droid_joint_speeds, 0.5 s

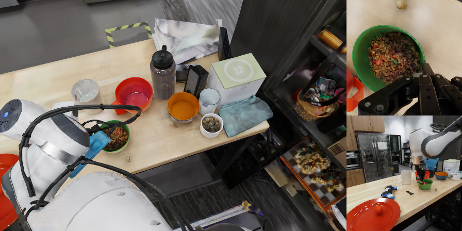R joints 1 -15 30 -134 -8 119 10, 415 201 67, 8 -24 -97, -40 88 -25, 1. Camera 96 49 773, 43 -16 -89, -33 -94 1

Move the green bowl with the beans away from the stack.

[-0.01, 0.00, 0.01, 0.00, 0.00, 0.01, 0.00, 1.00]
